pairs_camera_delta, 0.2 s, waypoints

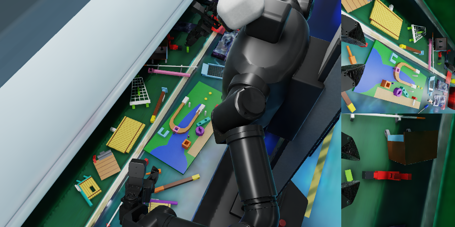R 83 -362 1688, -55 36 75, 22 -81 55, 34. L -80 189 1171, 14 -35 93, 99 14 -9, 30. Camera 1265, 0 -56 -83

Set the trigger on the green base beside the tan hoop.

R: position x=+2 y=-5 z=+4 rotation rx=+0.0 ry=+0.8 rz=+1.2 grip=-1 | L: position x=+0 y=+0 z=+0 rotation rx=-0.1 ry=+0.1 rz=+0.1 grip=-1
